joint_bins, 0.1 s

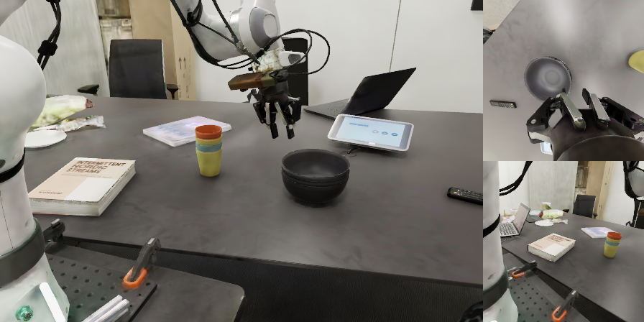R joints -7 31 -10 -103 -13 138 14, 640 -217 151, 1 -23 -97, 33 92 -21, 47. Camera -239 -417 459, 86 31 -40, 34 -94 0

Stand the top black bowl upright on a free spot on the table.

128 128 128 128 128 128 128 135
